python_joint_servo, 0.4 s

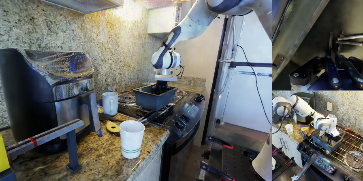R joints -20 32 -12 -107 9 137 23, 553 -321 29, 0 0 -100, 86 50 0, 6. Camera 205 535 319, 53 -81 -25, -83 -55 3
arm.servo_j([-0.342, 0.559, -0.204, -1.860, 0.156, 2.399, 0.396])
arm.gripper.move(0.006)

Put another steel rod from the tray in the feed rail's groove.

arm.servo_j([-0.318, 0.486, -0.225, -1.870, 0.131, 2.334, 0.427])
arm.gripper.move(0.000)
